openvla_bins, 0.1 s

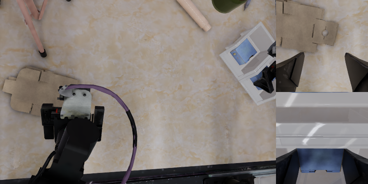R 476 -59 820, -47 -22 86, 73 -64 23, 72. L -165 64 559, -16 -59 80, 97 6 24, 80. Camera 703, 24 -6 -97

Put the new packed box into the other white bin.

129 128 128 127 127 128 171 128 128 128 128 128 128 226
